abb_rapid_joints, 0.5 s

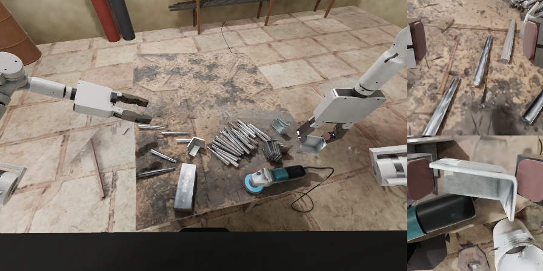R joints 154 -65 66 76 -139 126 21, 503 -479 172, 7 -2 -100, -10 -100 1, 55. L joints -126 -59 110 -78 -87 78 60, 658 272 197, 24 -78 -57, -96 -29 -1, 102. Torso joints 362. Base. Camera 65 2 812, 59 0 -81, -1 -100 0
T_ROB_R: MoveAbsJ [154.1,-65.3,66.4,76.2,-139.3,125.8,21.4], vmax, fine, tool0;
T_ROB_R: g_MoveTo 55.4;
T_ROB_L: MoveAbsJ [-126.3,-58.6,110.3,-77.8,-86.5,77.6,60.5], vmax, fine, tool0;
T_ROB_L: g_MoveTo 102.0;
Set_torso [361.9];
Set_base [0.0,0.0,0.0];

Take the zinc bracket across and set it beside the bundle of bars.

T_ROB_R: MoveAbsJ [151.1,-64.7,67.6,84.6,-134.1,122.7,11.2], vmax, fine, tool0;
T_ROB_R: g_MoveTo 30.2;
T_ROB_L: MoveAbsJ [-124.3,-60.0,111.6,-84.8,-83.6,75.4,54.2], vmax, fine, tool0;
